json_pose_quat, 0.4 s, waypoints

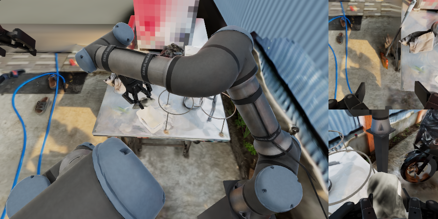R 387 43 142, -56 -52 -64, -68 73 -1, 52. L 371 417 417, 46 1 -89, 1 -100 0, 88. Camera -118 6 753, 61 -5 -79, -5 -100 3
{"right": {"position": [0.387, 0.043, 0.142], "rotation": [0.392, 0.331, -0.844, 0.157], "gripper": 0.052}, "left": {"position": [0.371, 0.417, 0.417], "rotation": [0.003, -0.972, -0.007, -0.236], "gripper": 0.088}}

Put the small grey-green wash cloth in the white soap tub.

{"right": {"position": [0.380, 0.032, 0.101], "rotation": [0.501, 0.308, -0.784, 0.198], "gripper": 0.012}}
